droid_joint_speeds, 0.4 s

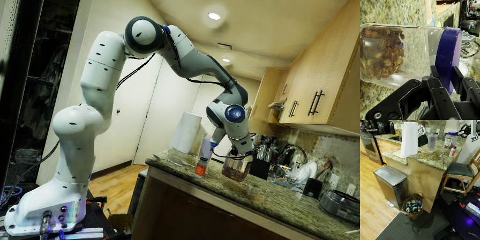R joints -42 3 17 -121 90 143 -22, 661 -203 202, 86 26 -43, 41 12 90, 24. Camera -222 -663 330, 69 72 -8, 71 -64 29

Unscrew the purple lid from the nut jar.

[0.01, 0.05, 0.00, -0.01, 0.07, 0.01, -0.11, 1.00]
